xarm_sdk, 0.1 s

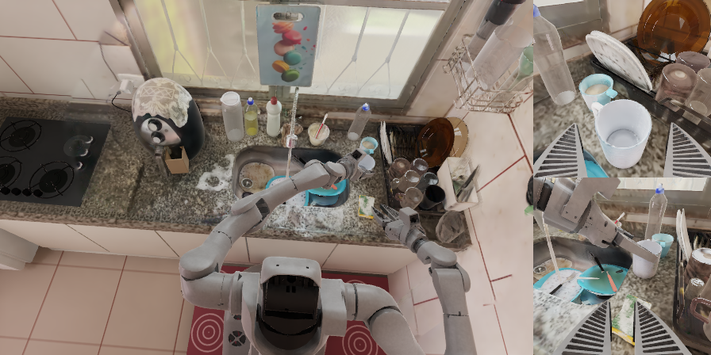R 401 -362 287, 76 32 -57, 36 -93 -5, 31. L 629 -328 250, 56 -56 -61, -71 -71 0, 119. Camera -115 49 1420, 48 3 -88, 7 -100 1
right.set_servo_cartesian([400.8, -362.5, 286.7, -175.1, -55.2, 16.9])
right.set_gripper_position(222)
left.set_servo_cartesian([628.8, -328.4, 250.1, 179.9, -52.1, -45.1])
left.set_gripper_position(840)

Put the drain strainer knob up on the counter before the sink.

right.set_servo_cartesian([400.6, -365.6, 285.8, -175.7, -55.1, 17.1])
right.set_gripper_position(227)
left.set_servo_cartesian([623.2, -323.2, 264.0, 179.7, -51.8, -44.9])
left.set_gripper_position(848)
